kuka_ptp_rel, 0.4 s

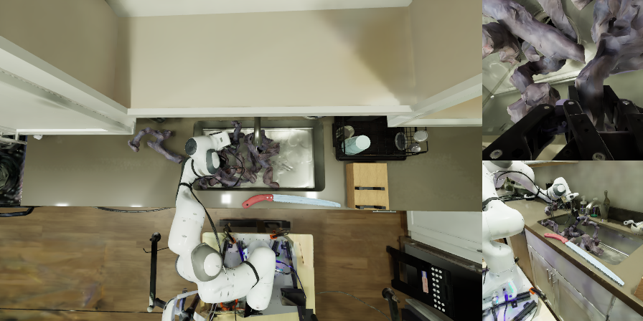R joints -97 -48 111 -108 18 132 38, 631 167 14, 25 -44 -86, 44 84 -30, 29. Camera 420 54 1150, 9 6 -99, 5 -100 -6

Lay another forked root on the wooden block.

PTP_REL {A1 4.55, A2 3.16, A3 -6.76, A4 1.40, A5 -2.09, A6 -5.81, A7 -1.82}
GRIP(0.1)
